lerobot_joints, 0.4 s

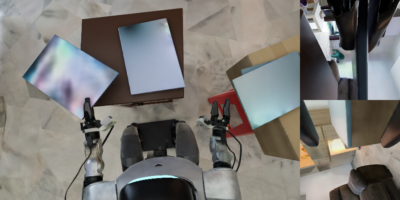R joints 22 -10 -7 23 -65 -17 -39, 211 -260 742, 97 -23 -4, 1 23 -97, 78. L joints 25 25 -4 -13 67 5 18, 262 225 833, 100 6 -1, 1 1 100, 12. Camera 148 -16 1570, 13 3 -99, -12 -99 -5
{"right_j1.pos": 21.6, "right_j2.pos": -9.6, "right_j3.pos": -6.7, "right_j4.pos": 22.8, "right_j5.pos": -64.7, "right_j6.pos": -16.6, "right_j7.pos": -39.5, "right_grip.pos": 100, "left_j1.pos": 24.9, "left_j2.pos": 24.7, "left_j3.pos": -4.3, "left_j4.pos": -13.5, "left_j5.pos": 66.7, "left_j6.pos": 5.1, "left_j7.pos": 17.6, "left_grip.pos": 15}

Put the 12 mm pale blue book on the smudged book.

{"right_j1.pos": 23.6, "right_j2.pos": -9.9, "right_j3.pos": -8.8, "right_j4.pos": 32.6, "right_j5.pos": -64.7, "right_j6.pos": -4.2, "right_j7.pos": -51.2, "right_grip.pos": 100, "left_j1.pos": 24.9, "left_j2.pos": 24.7, "left_j3.pos": -4.3, "left_j4.pos": -13.5, "left_j5.pos": 66.7, "left_j6.pos": 5.1, "left_j7.pos": 17.6, "left_grip.pos": 0}
